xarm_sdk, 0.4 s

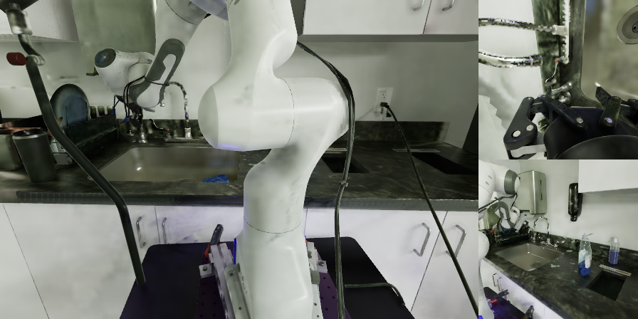R 657 421 156, 75 -3 -66, -65 13 -75, 88. Camera -390 86 359, 93 -6 -36, -6 -100 0
arm.set_servo_cartesian([657.1, 421.2, 156.2, -131.3, 4.2, -96.3])
arm.set_gripper_position(850)

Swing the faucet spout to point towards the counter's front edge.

arm.set_servo_cartesian([689.7, 411.1, 166.4, -125.9, -0.1, -97.5])
